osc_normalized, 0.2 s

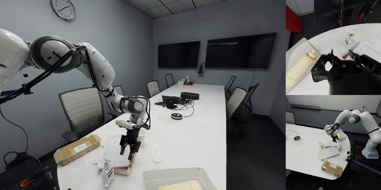R 475 -171 163, -60 -3 -80, 16 98 -15, 67. Camera 99 -537 662, 81 52 -28, 54 -84 -2

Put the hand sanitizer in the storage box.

[0.032, 0.147, 0.000, 0.058, 0.159, 0.122, -0.53]
